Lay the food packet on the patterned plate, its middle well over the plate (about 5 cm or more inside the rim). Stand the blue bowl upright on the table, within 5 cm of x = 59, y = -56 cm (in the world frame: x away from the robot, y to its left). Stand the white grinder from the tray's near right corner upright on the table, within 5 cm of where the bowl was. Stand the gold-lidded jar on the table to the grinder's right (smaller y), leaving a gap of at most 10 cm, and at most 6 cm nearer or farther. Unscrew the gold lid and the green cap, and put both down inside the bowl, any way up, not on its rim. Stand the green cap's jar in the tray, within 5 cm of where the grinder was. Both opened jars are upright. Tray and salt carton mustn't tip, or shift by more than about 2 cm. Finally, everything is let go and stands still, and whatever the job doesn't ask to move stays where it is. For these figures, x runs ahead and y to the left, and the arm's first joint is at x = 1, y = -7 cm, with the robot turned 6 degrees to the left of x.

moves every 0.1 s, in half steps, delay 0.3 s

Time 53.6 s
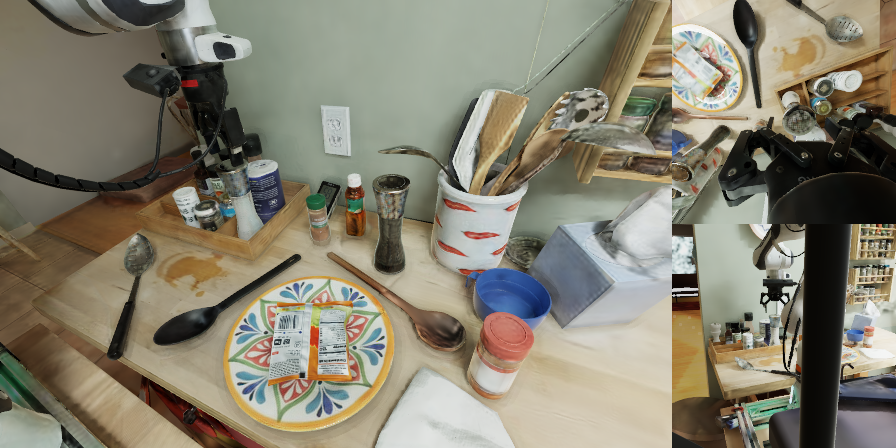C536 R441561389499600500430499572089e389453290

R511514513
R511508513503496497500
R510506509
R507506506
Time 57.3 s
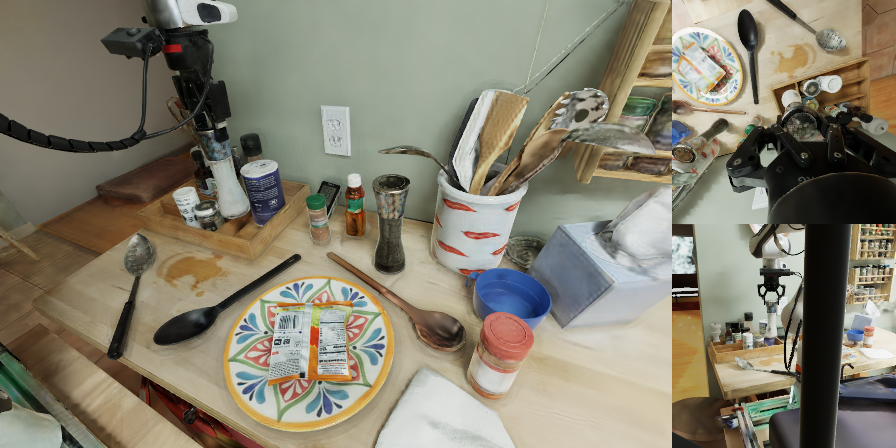C536 R436546391498600500426498568065e388452285

R384546408502498493490
R419612427502498493490
R452650450503500492490
R483658472503502492490
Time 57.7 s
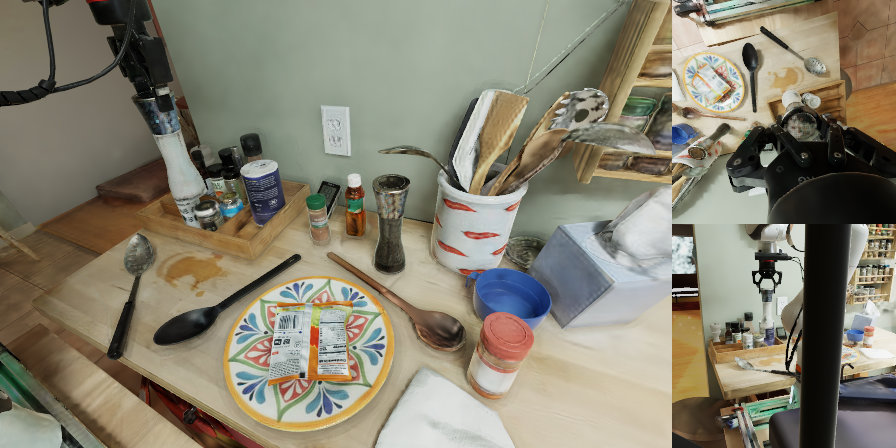C536 R419533382496600499424498565065e386454269

R500652485503504492490
R512618493504504494490
R519588499502506495490
R521556505502506495490
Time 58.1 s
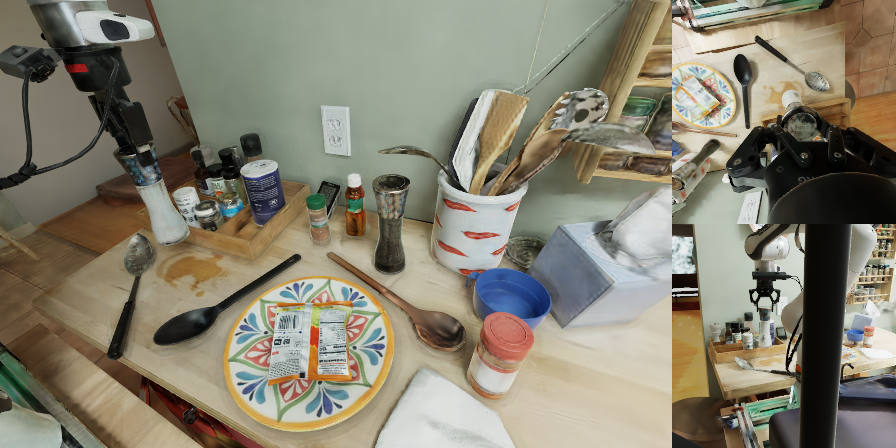C536 R409554374497600499422498563065e385455262

R522536506502504495490
R520516507504504494490
R519504505504504494490
R519496505504504494490
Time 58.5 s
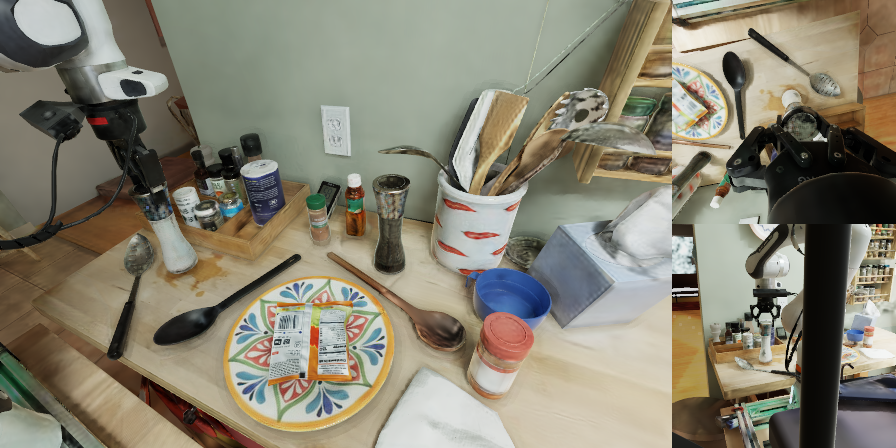C536 R408569373497600499422499563065e385454267

R519496503504504494490
R519496503504504494490
R519496503504504494490
R516496502502502495490
R509496501
